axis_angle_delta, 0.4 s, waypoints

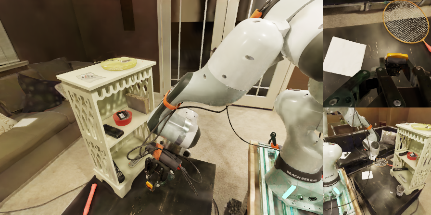R 485 237 363, 26 56 -79, 97 -14 21, 32. Camera 254 561 963, 39 -76 -51, -90 -44 -3

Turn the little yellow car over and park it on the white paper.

position: -2.0 2.4 -6.2; rotation: 0.95 0.24 -0.21 6.6; gripper: 0.1
